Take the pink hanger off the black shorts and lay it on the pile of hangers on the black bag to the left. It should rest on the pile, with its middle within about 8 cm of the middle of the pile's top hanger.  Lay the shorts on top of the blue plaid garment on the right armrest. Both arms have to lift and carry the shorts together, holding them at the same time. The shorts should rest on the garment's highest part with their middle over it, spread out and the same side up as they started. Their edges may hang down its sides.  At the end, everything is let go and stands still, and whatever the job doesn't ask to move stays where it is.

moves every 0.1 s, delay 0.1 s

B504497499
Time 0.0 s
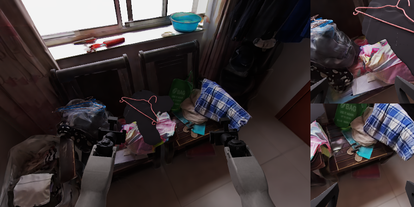C549 R588681361507563578599486503089e581650210 L444680362493561579599515497089e450650210 E500549

L505498501 B508494500
L505498501 B512491501
L504499501 B515489502
L503500501 B516489502
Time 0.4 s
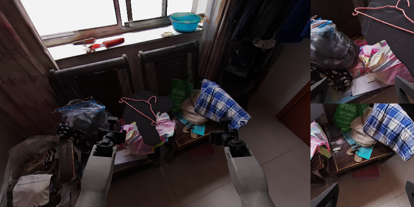C549 R588681361507563578599486503089e581650210 L444680362493561579599515497089e450650210 E500549

L502499501 B516489501
B516489502
B516488502
B516488502
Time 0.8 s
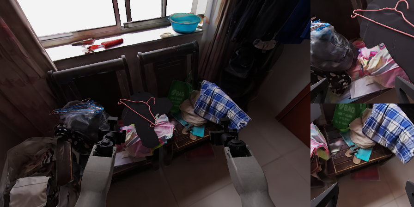C549 R588681361507563578599486503089e581650210 L444680362493561579599515497089e450650210 E500549

B516488502
B516488501
B516488502
B516489502
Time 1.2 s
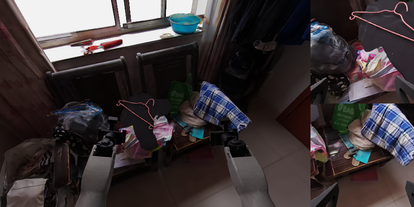C549 R588681361507563578599486503089e581650210 L444680362493561579599515497089e450650210 E500549

B516489502
B516489502
B516488501
B516488501
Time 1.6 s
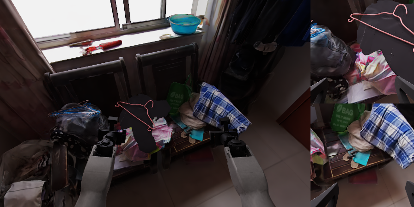C549 R588681361507563578599486503089e581650210 L444680362493561579599515497089e450650210 E500549

B516488502
B516488502
B516488502
B516488502
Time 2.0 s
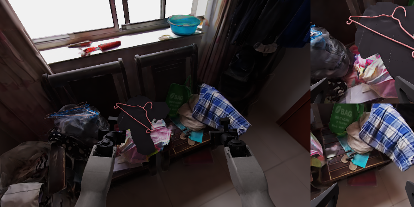C549 R588681361507563578599486503089e581650210 L444680362493561579599515497089e450650210 E500549

B516488502
B516489502
B516489502
B516489502
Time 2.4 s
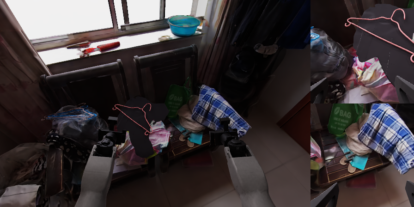C549 R588681361507563578599486503089e581650210 L444680362493561579599515497089e450650210 E500549

B516488502
B516488501
B516488501
B516488502
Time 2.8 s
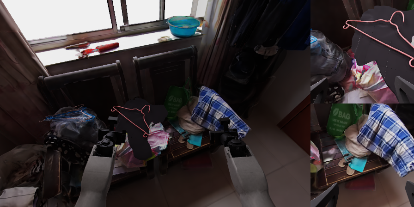C549 R588681361507563578599486503089e581650210 L444680362493561579599515497089e450650210 E500549

B516488502
B516488502
B516489502
B516489502
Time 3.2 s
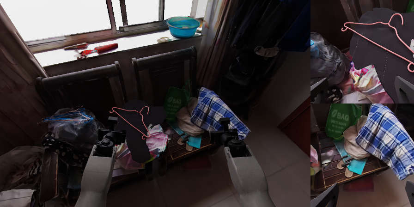C549 R588681361507563578599486503089e581650210 L444680362493561579599515497089e450650210 E500549

B516489502
B516488502
B516488501
B516488501
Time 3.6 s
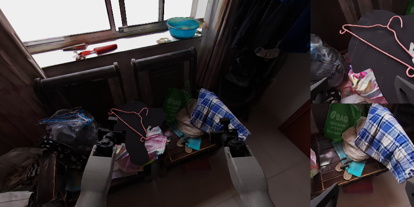C549 R588681361507563578599486503089e581650210 L444680362493561579599515497089e450650210 E500549

B516488502
B516488502
B516488502
B516488502
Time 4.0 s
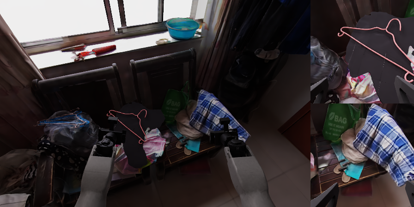C549 R588681361507563578599486503089e581650210 L444680362493561579599515497089e450650210 E500549

B516489502
B516489502
B516489502
B516488501
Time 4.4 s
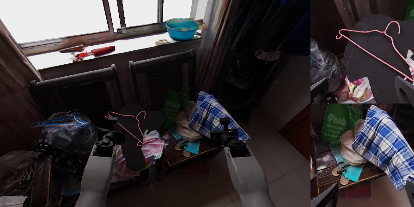C549 R588681361507563578599486503089e581650210 L444680362493561579599515497089e450650210 E500549

B516488502
B516488502
B516488502
B516488502
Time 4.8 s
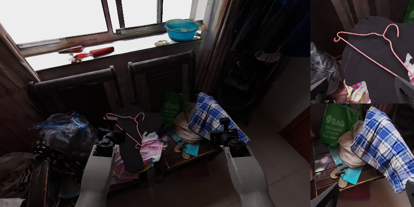C549 R588681361507563578599486503089e581650210 L444680362493561579599515497089e450650210 E500549

B516488501
B516488502
B516489502
B516489502
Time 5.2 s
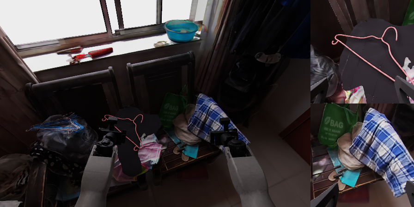C549 R588681361507563578599486503089e581650210 L444680362493561579599515497089e450650210 E500549

B516489502
B516488501
B516488501
B516488502
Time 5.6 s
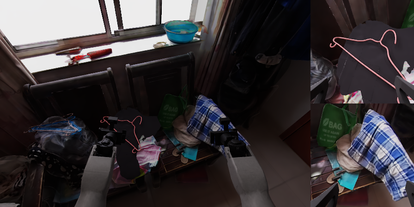C549 R588681361507563578599486503089e581650210 L444680362493561579599515497089e450650210 E500549

B516488502
B516488502
B516488502
B516488502
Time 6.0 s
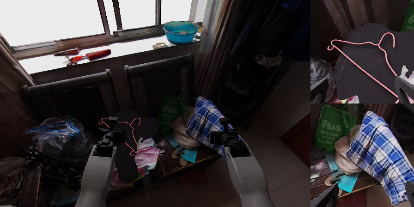C549 R588681361507563578599486503089e581650210 L444680362493561579599515497089e450650210 E500549

B516489502
B516489502
B516489501
B516488502
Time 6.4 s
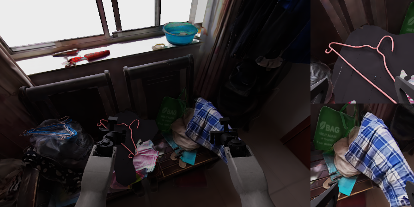C549 R588681361507563578599486503089e581650210 L444680362493561579599515497089e450650210 E500549

B516488502
B516488502
B516488502
B516488502
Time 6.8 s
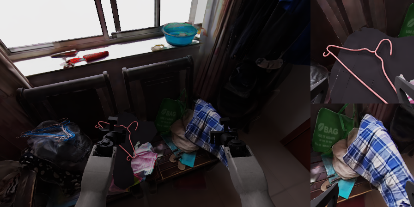C549 R588681361507563578599486503089e581650210 L444680362493561579599515497089e450650210 E500549

B516488501
B516488501
B516489502
B516489502
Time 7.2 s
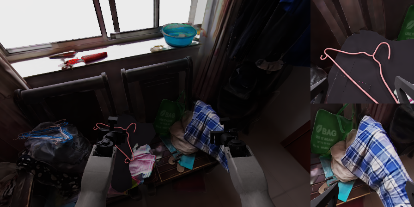C549 R588681361507563578599486503089e581650210 L444680362493561579599515497089e450650210 E500549

B516489502
B516488502
B516488502
B516488502
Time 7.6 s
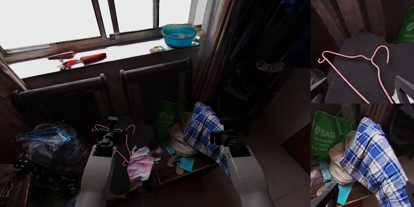C549 R588681361507563578599486503089e581650210 L444680362493561579599515497089e450650210 E500549

B516488501
B516488501
B516488502
B516488502
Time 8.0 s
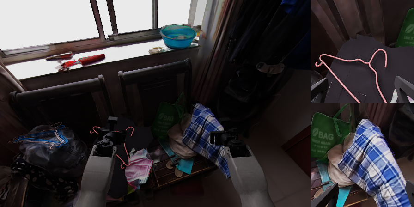C549 R588681361507563578599486503089e581650210 L444680362493561579599515497089e450650210 E500549

B516488502
B516488502
B516489502
B516489502
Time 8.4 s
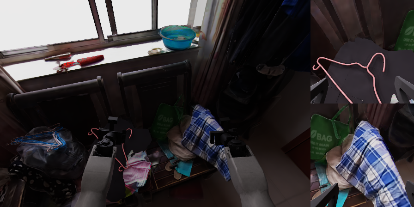C549 R588681361507563578599486503089e581650210 L444680362493561579599515497089e450650210 E500549

B516489501
B516488501
B516488502
B516488502
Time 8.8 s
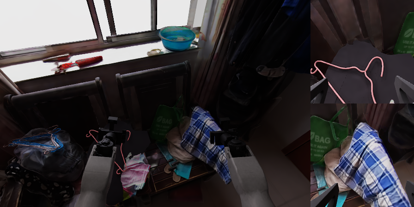C549 R588681361507563578599486503089e581650210 L444680362493561579599515497089e450650210 E500549

B516488502
B516488502
B516488502
B516488502
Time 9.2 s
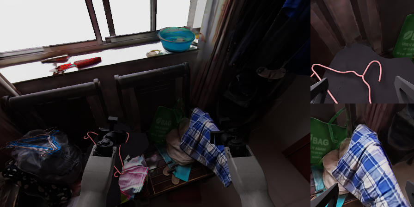C549 R588681361507563578599486503089e581650210 L444680362493561579599515497089e450650210 E500549

B516488502
B516489501
B516489501
B516489502
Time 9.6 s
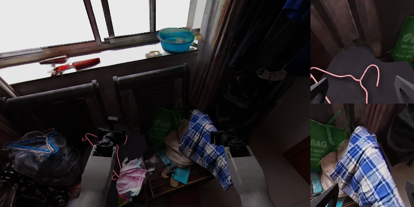C549 R588681361507563578599486503089e581650210 L444680362493561579599515497089e450650210 E500549

B516488502
B516488502
B516488502
B516488502
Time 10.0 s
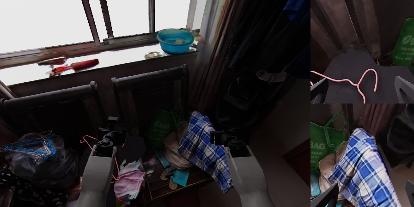C549 R588681361507563578599486503089e581650210 L444680362493561579599515497089e450650210 E500549

B516488502
B516488502
B516488501
B516488501
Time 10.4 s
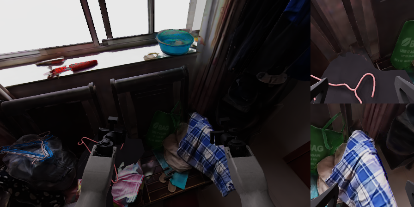C549 R588681361507563578599486503089e581650210 L444680362493561579599515497089e450650210 E500549

B516488502
B516489502
B512491501
B508494501
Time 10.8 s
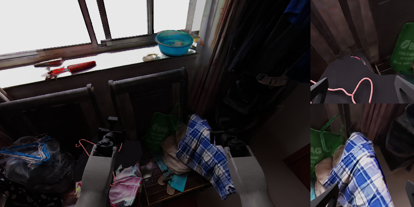C549 R588681361507563578599486503089e581650210 L444680362493561579599515497089e450650210 E500549

B505497501
hold
hold
hold
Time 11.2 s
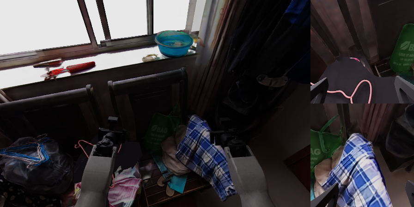C549 R588681361507563578599486503089e581650210 L444680362493561579599515497089e450650210 E501551

hold
E544587
E544587
E525542
hold
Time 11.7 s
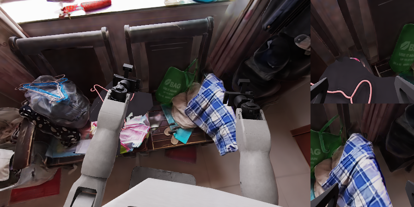C566 R606677350518563576598486488089e577645201 L463676371505561579597515482089e447645220 E508565

hold
hold
R474499498501500512500 L492495492499494498493
R448498495501500523500 L484490484498488497493
R429497494501500529492 L484488479498485496488
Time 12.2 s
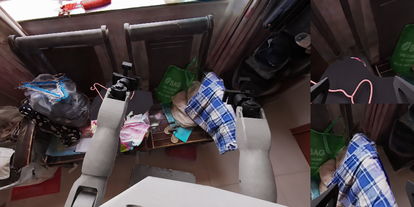C566 R602676349512564576599495488089e573645201 L461674370501561579598515487084e450645219 E508566

R425500493501500530492 L488492477497486495492
R430499493501501530491 L488492477497487494488
R435498492501501529500e464497491 L487490478497486494492
R434497493501501529493e471496489 L484489478497485495488
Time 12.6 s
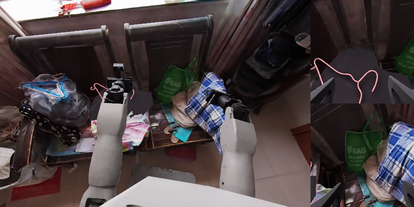C566 R573675347485562577592537488078e554645200 L453669362489564576599509507069e461646213 E508566

R436498492501500528495 L486488479497486495493e523498490
R466501494500501516493e485497492 L496494487499493497489e509499493
R457499495500500518500e485497492 L492494487499493498492
R475500496500500511500e500500493 L491497490499494499495e513498497
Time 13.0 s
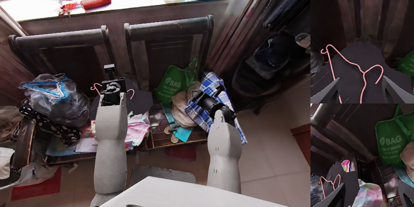C566 R550673345465552578575566489069e544644197 L448665355480566572597504523054e470645210 E508566

R494502497500501504500e508501494 L499499494499497498500e509499498
R474501496500501511500 L496496491498494497500
R476500497500500511495e501500494 L493496491498494498492e514498499
R485502497500500506495e503500495 L499497496500497499492e503499498
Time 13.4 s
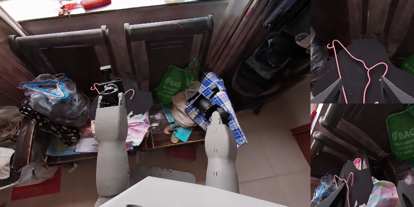C566 R543673344460547579565575489067e545644195 L444664351475568568595504532049e473644209 E508566

R497502498e506501498 L505500501e490502498
R509503499e503501499 Le484502498
R504502500e509502499 L497501499e489502498
R475499498500500511500 L489497491499494499500
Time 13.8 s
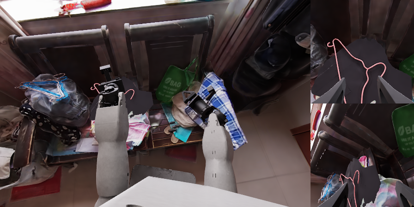C566 R540674343458545579562578489063e545643193 L446663352475568569595502532043e473644208 E508566

R475499497500500511500e502500495 L492496491499494498500e513498499
R484500498500500506500e504500496 L501497495500497498500e502500498
R496501498e505501498 L507499501e488502499
R508503500e503501499 Le482503499
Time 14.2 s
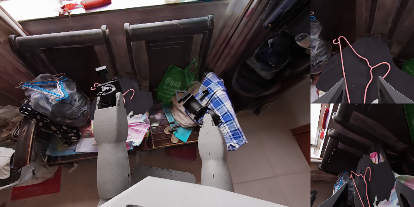C566 R531672343452540578554584490063e545643192 L444662349473569567593501537043e475644208 E508566

R504502500e509502498 L497500500e486502499
R475499497500501511500 L491495491499494499500
R474499497500500512500e495499496 L494495492499494498493e505499499
R483502498499500506500e497499497 L501497496499498498493e495501499
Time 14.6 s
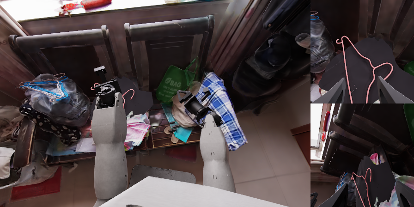C566 R531672343451537579549587490063e547644192 L440661348469569565591502542042e472644207 E508566

R496501499e510502498 L506499502e489502500
R505501500e518503498 Le492501500
R504500500e522503498 Le496501499
R476497499501500511500 L493496491499494498500
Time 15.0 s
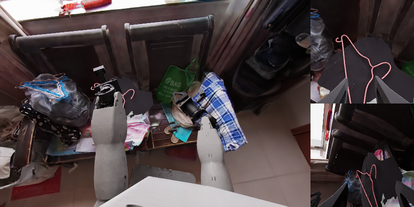C566 R527674341450536579546588488063e548644190 L441660348470570565591500541036e473644207 E508566

R474496499501501512500e506501498 L493496491499494498500e512498500
R482500498500500507500e516502498 L499498496500497499500e508499500
R496502498e525503499 L506500501e501500501
R486503498500502510500 L495495493499494498500
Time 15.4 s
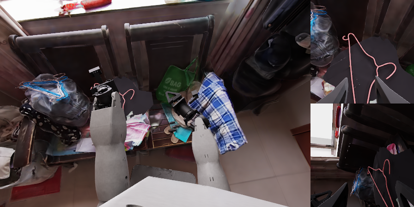C566 R518671341445529579535593491063e550644190 L438659345467571562588500547036e476644207 E508566

R480501498500501510491e509501499 L494495492499494498492e499500500
R480500497499500506491e515502500 L498496498500498498492e498501500
R476500495499499509495 L496495495500496498500
R493504499499501507500e504501500 L496496495499496499500e489502499
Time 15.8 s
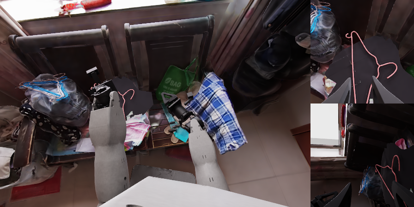C566 R511671340443522579525597491053e553644190 L437658343465572559585499552028e475644207 E508566

R495504499499501504500e511501501 L499497498e487502499
R497501499e520502502 Le490502499
R481499497500500508500 L494496495500496499500
R487503497499500507500e502500501 L495497495500496499500e504500500
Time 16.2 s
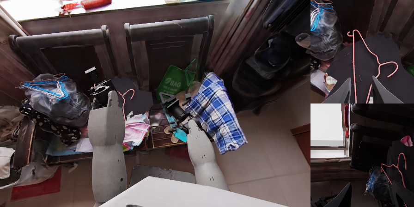C566 R508670340442518579518598491053e555645190 L436657341464573558584499554028e473644207 E508566

R492505498498500504500e509501501 L500497498e501500500
R489502498499500504500 L502497500500499498500
R494502499e514501503 L499498499e499500501
R492503498499501505500 L499496498500498499500
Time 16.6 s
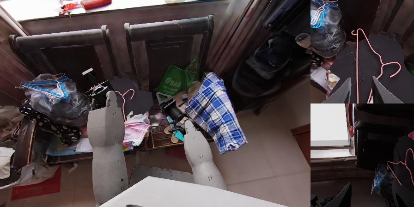C566 R503670340441513579510599491053e556645191 L434657340462574556582499558028e475644207 E508566

R496504498 L499497499
R498504498 L501497501
R499503498 L502499501
R499502498 L502499501
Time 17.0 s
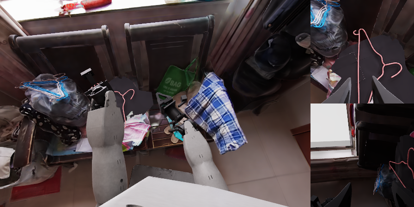C566 R503671339441512580508599492053e558645191 L433656339461574555581499559028e475644207 E508566

R499502498 L502499501
R499502499 L502499501
R499502498 L502499501
R500502499
hold
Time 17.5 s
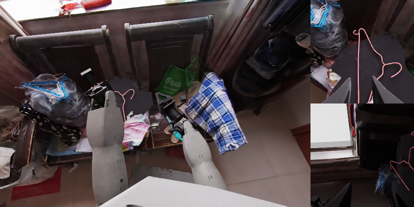C566 R502670339441511580507599491053e558645191 L433656339461574555581498559028e475644207 E508566

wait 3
R500508500e501507500 L500507500e501507500
R500515500e501514500 L500514500e501514500
R500520500e501520500 L500521500e500520500
R501523500e501523500 L500523500e500523500
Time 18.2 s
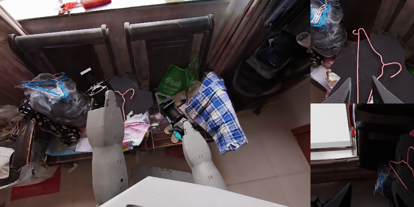C566 R502671339441511580507599491053e558645191 L434656339462574555581498559028e475644207 E508566

R501524500e500523500 L500523500e500523500
R500523500e500523500 L500524500e500523500
R500523500e500523500 L500524500e500523499
R500523500e500523500 L500524500e500523500
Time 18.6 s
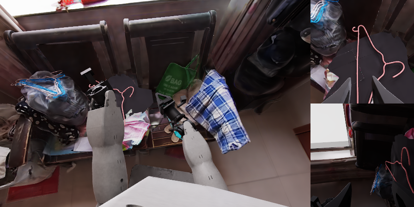C566 R502671339441512580507599491053e558645191 L434656339462574555581498559028e475644207 E508566

R500523500e500523500 L500524500e500523500
R500523500e500523500 L500524500e500523500
R500523500e500523500 L500523500e500523500
R500523500e500523500 L499523500e500523499
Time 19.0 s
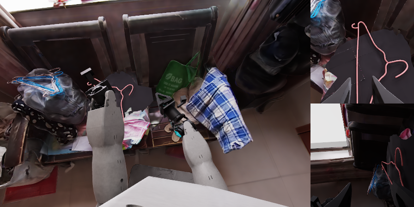C566 R502671339441512580507599491053e558645191 L434656339462574555581498559028e475644207 E508566

R500523500e500523500 L500523500e500523500
R500523500e500523500 L500523500e500523500
R500523500e500523500 L500523500e500523499
R500523500e500523500 L500523500e500523500
